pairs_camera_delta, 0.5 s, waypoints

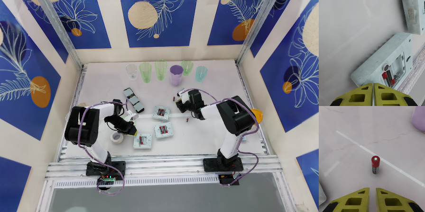R 118 -25 1098, -50 -22 84, 78 -52 34, 5. L -138 162 993, 62 60 50, 68 -9 -73, 0. Camera 971, -1 -52 -86

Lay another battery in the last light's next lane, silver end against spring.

R: position x=-2 y=-18 z=-3 rotation rx=+4.9 ry=-4.1 rz=-1.3 grip=-1 | L: position x=-6 y=+6 z=+6 rotation rx=-0.2 ry=-1.9 rz=+1.7
